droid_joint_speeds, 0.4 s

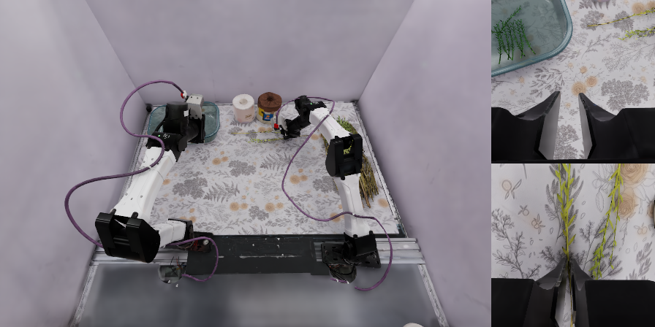R joints 18 150 135 -59 -34 -82, 516 -70 18, 6 59 -81, 96 20 21, 5. L joints -4 69 63 -31 3 2, 348 271 230, 81 -10 -58, -13 -99 0, 22. Camera -145 41 850, 51 7 -86, 9 -100 -3

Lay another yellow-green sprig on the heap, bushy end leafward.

[-0.08, -0.85, -0.77, 0.20, 0.14, 0.70, 1.00, 0.00, 0.00, 0.00, 0.00, 0.00, 0.00, 0.75]
